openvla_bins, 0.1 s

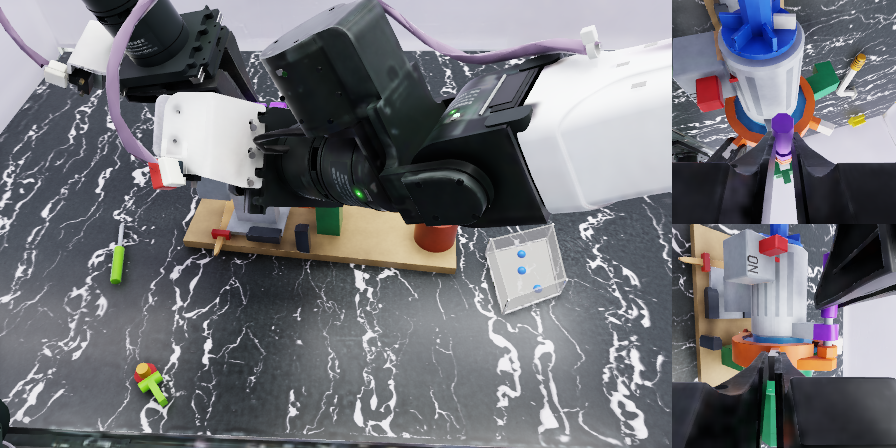R -47 -61 480, -59 -13 79, 7 -99 -11, 8. L -98 -119 511, 28 47 84, 13 -88 45, 13. Camera 483, -2 -67 -74

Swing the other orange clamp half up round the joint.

128 128 128 128 128 128 0 129 128 127 128 128 128 0
